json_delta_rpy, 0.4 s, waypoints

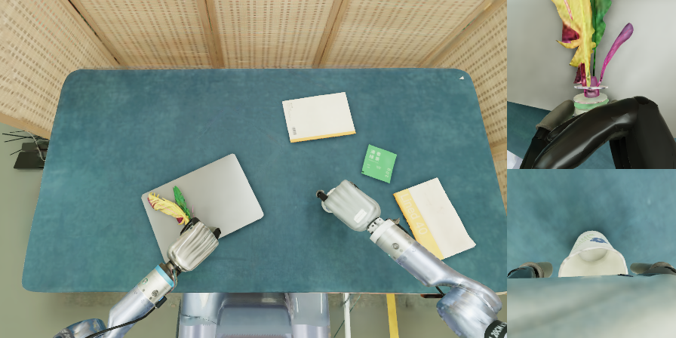R 422 -205 73, 8 -5 -100, 55 83 0, 85, tips -14 76 131, -27 151 144, -33 74 91, -46 78 77, -59 77 63. L 327 162 38, 8 5 -100, 66 -75 1, 39, tips 6 102 110, 23 134 132, 34 86 85, 42 90 62, 55 91 47. Camera 344 14 721, 25 1 -97, 2 -100 -1

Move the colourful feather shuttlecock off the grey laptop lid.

{"right": {"position": {"x": -0.1, "y": -0.1, "z": 0.0}, "grip": 0.92, "index": {"index_x": 0.0, "index_y": -0.1, "index_z": 0.0}}, "left": {"position": {"x": -0.8, "y": 0.7, "z": 27.0}, "rotation": {"roll": 0.5, "pitch": 0.1, "yaw": 0.0}, "grip": 0.28, "thumb": {"thumb_x": 0.0, "thumb_y": -0.1, "thumb_z": 0.2}}}
